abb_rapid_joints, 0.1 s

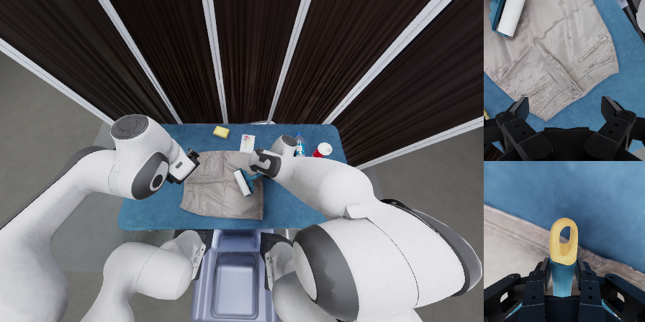R joints 21 15 -5 -140 26 145 5, 428 -107 59, -17 19 -97, -84 -54 4, 29. L joints -7 -41 4 -155 3 116 73, 332 233 305, 1 0 -100, -84 54 -1, 85. Camera 190 -3 874, 35 3 -94, 11 -99 1
T_ROB_R: MoveAbsJ [20.7,14.7,-5.4,-140.0,26.2,145.2,4.9], vmax, fine, tool0;
T_ROB_R: g_MoveTo 29.1;
T_ROB_L: MoveAbsJ [-7.1,-40.6,4.0,-155.3,2.9,115.5,72.6], vmax, fine, tool0;
T_ROB_L: g_MoveTo 84.9;

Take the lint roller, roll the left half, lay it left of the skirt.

T_ROB_R: MoveAbsJ [24.1,13.7,-2.3,-142.9,29.3,150.0,9.2], vmax, fine, tool0;
T_ROB_R: g_MoveTo 0.0;
T_ROB_L: MoveAbsJ [-10.9,-40.4,6.0,-156.9,5.1,118.8,84.4], vmax, fine, tool0;
